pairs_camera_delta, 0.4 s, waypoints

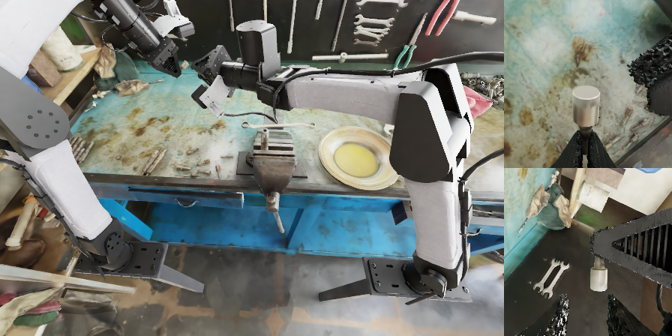R -133 -245 525, -85 -30 43, -34 -30 -89, 28. L -192 -242 529, 30 29 91, 68 61 -41, 6. Camera 563, -3 -56 -83

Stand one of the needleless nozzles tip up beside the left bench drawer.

R: position x=-2 y=-1 z=-1 rotation rx=+0.4 ry=-0.5 rz=-0.1 grip=-1 | L: position x=+5 y=+3 z=-1 rotation rx=-0.1 ry=+0.8 rz=+0.7 grip=-6
